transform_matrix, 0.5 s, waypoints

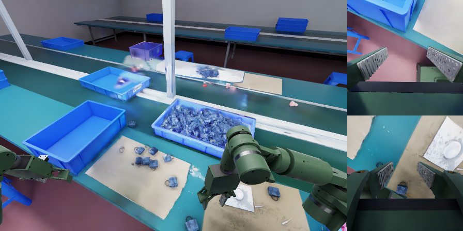R 391 -138 60, 0 3 -100, 20 -98 -3, 57. L 454 441 104, 33 2 -94, 1 -100 -1, 85. Base. Camera 109 2 679, 79 1 -61, 1 -100 0
right matrix: 0.980 0.200 0.003 0.391 0.199 -0.979 0.033 -0.138 0.009 -0.031 -0.999 0.060; gripper: 0.057
left matrix: 0.943 0.009 0.332 0.454 0.004 -1.000 0.016 0.441 0.333 -0.014 -0.943 0.104; gripper: 0.085
base: 0.000 0.000 0.000

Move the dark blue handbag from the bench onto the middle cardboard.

right matrix: 0.939 0.344 -0.002 0.340 0.344 -0.939 0.001 -0.061 -0.002 -0.002 -1.000 0.048; gripper: 0.059
left matrix: 0.943 0.009 0.333 0.454 0.004 -1.000 0.016 0.441 0.333 -0.014 -0.943 0.104
base: 0.000 0.000 0.002
